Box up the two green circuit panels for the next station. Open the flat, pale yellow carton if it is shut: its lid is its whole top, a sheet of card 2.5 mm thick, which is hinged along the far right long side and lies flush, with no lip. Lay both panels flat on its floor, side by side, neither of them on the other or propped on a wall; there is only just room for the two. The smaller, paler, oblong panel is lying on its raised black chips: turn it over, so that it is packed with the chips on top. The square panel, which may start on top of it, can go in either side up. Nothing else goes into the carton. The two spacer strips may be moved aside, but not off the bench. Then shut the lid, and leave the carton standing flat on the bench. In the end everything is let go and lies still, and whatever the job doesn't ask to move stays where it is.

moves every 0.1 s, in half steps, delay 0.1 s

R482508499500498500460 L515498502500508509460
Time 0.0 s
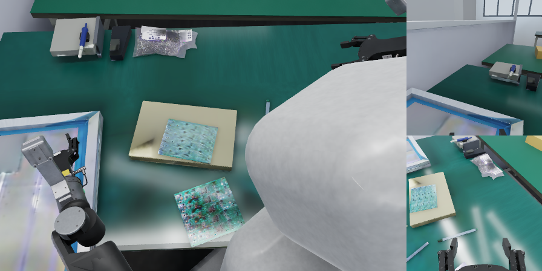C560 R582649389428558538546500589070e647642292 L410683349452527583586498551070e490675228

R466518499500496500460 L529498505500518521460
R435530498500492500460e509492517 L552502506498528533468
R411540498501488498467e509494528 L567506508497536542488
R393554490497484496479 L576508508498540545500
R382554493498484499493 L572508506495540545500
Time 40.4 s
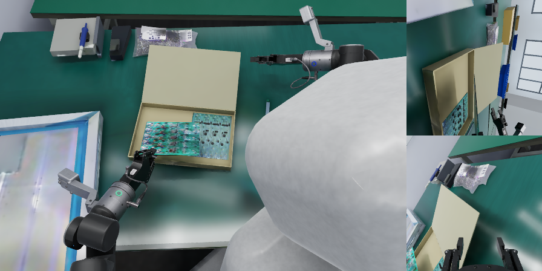C560 R543692425417543536556568547052e631656328 L472688349536540584503409542002e461659213

L455500589494510499499
L473514565494506499499
L483518550494504499499
L494510527e513508542
L499500511e514510519
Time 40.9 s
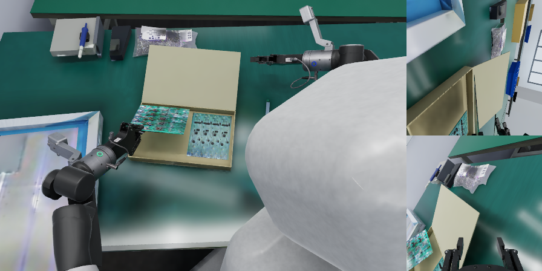C560 R543692425417543536556568547052e631656328 L464690366542546578506413548002e458662237

L500496504
hold
hold
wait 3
L504510505
L508522507
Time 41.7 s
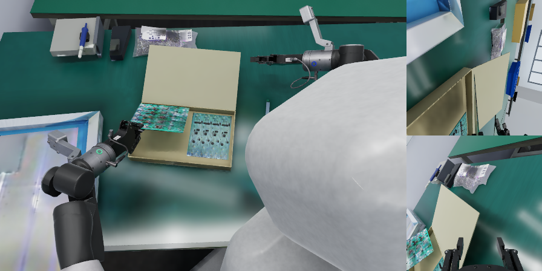C560 R543692425417543536556568547052e631656328 L463690367542546578506412548002e460663239

L510532503
L504536500e527516508
L503532499e529518509
L502524501
L500512500
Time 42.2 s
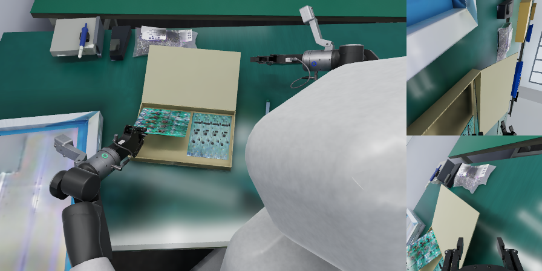C560 R543692425417543536556568547052e631656328 L464698368543546578506412548002e464666241

hold
hold
hold
L500500500500500500534
L500500500500500500534
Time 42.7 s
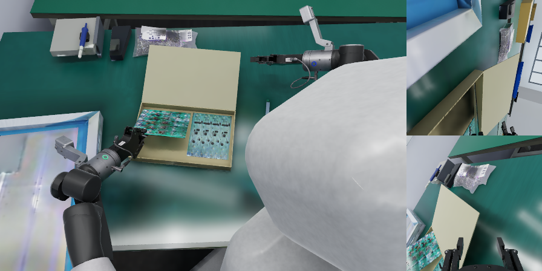C560 R543692425417543536556568547052e631656328 L464699368543546578506412548005e464666241

L500500500500500500526
L500500500500500500507
hold
hold
hold
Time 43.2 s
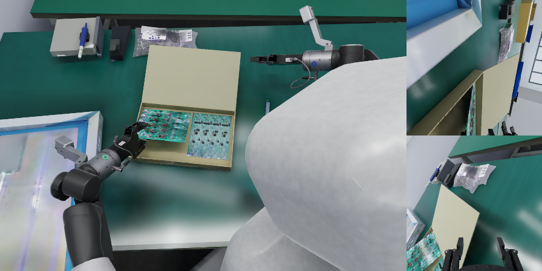C560 R543692425417543536556568547052e631656328 L464699368543546578506412548035e464666241

L499510497490500501500
L497522496481500501500
L495522497477500503500
L494524494475500504500
L495512484473500503500e509502528
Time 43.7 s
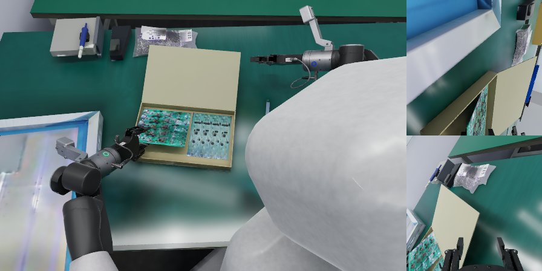C560 R543692425417543536556568547052e631656328 L464704366542557571506420560035e463665244

L496502475470500504500e511502525
R486506501 L498462471487500502500
R472514505 L494434467502500501500
R453520506 L480440434514502508500
R443520507499498502500 L475452406522504517500
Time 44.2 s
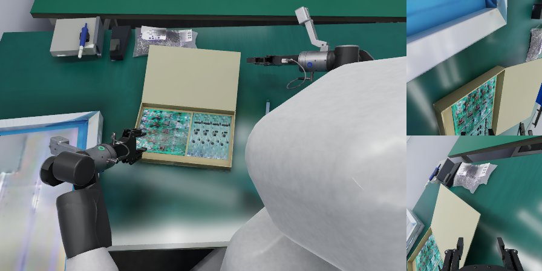C560 R540694425417543536556568548052e629657329 L463697358541566563509428569035e463665242

R442514506 L472466390523504520500
R447508509 L475470390521506519500
R452506508 L481482411515504515500
R456504505 L486488435510502510500e524492433
R475502504 L494496467506502506500e518498469
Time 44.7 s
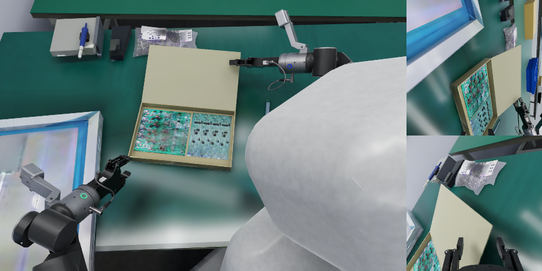C560 R527698427417543535555568548052e622661333 L457687335535558574523418553035e465663215

R490500501 L495502488
hold
hold
hold
R497482489511494497500
R496464479520488493500
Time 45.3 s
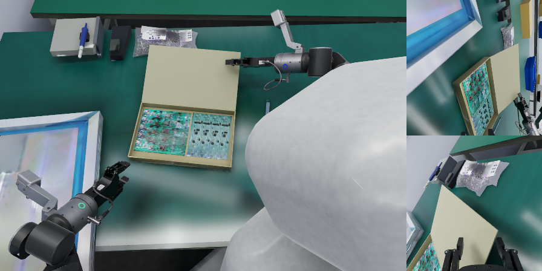C560 R525697427417542535555567549052e621661334 L457687332534557575524418551035e467663212

R495438456533476486500
R494422442542470482500
R492422424547468481500
R492432413549468482500
R490452400549466482500
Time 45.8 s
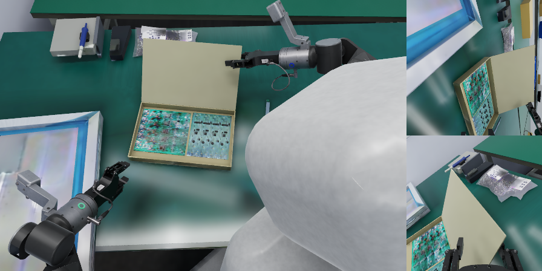C560 R523680414415542531548537580052e632652332 L457687332534557575524418552035e467663212

R489464393549466482500
R488484386546466484500
R488498383543468485500e538468464
R489520384538470485500e531474465
R488528386536470488500
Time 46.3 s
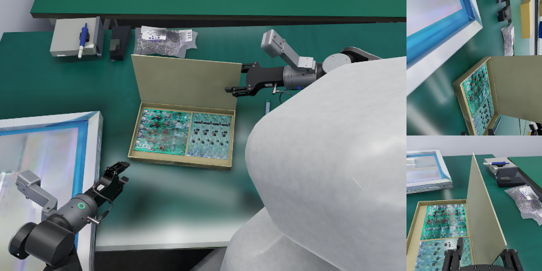C560 R520674388413542525523490597052e644642326 L457687332534557575524418552035e467663212

R492550392535472490500
R493562398535472490500
R498574409534474489500
R500576422533474491500
R509572443528478491500
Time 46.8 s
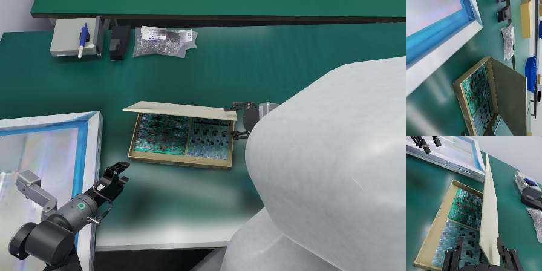C560 R518687364411542519497454589052e648637322 L457687332534557575524418552035e467663212

R513562461527480492500
R516550472521484496500
R519542479515488497500
R526530487508494498500
R530522492
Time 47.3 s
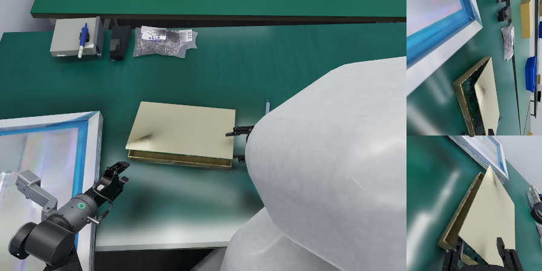C560 R521700356410542514483437576052e649635323 L457687332534557575524418552035e467663212

R541490500
R552464506e528436486
R549460502e526440478
R544468499
R526482499
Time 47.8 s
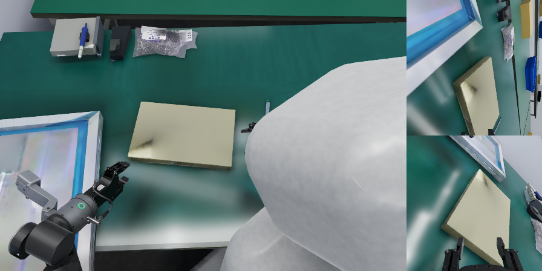C560 R531694356410542514483437576052e653625320 L457687332534557575524418552035e467663212

R511496497
hold
hold
hold
hold
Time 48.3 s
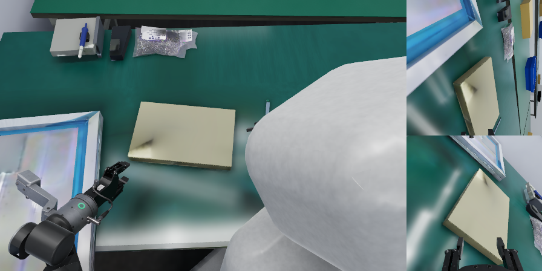C560 R534693356411543514482437576052e655622318 L457687332534557575524418552035e467663212

hold
hold
hold
hold
hold
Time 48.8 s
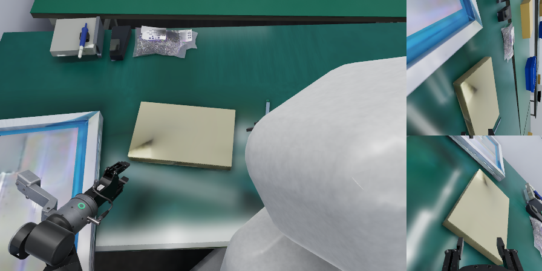C560 R534693356411542514482437576052e655622318 L457687332534557575524418552035e467663212

hold
hold
hold
hold
hold
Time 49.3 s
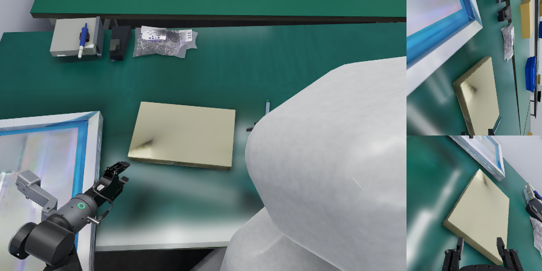C560 R534693356411542514482437576052e655622318 L457687332534557575524418552035e467663212

done
